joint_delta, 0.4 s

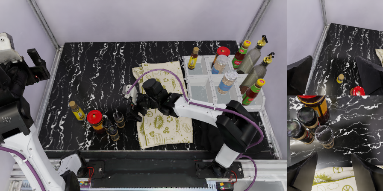R joints 50 96 61 0 -28 -18, 234 89 125, 10 86 -51, 99 -12 0, 67. L joints 25 57 100 -55 13 3, 230 380 462, 96 21 -20, 22 -98 1, 86. Camera -177 6 953, 51 2 -86, 0 -100 -2

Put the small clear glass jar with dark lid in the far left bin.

R520524548463473476499
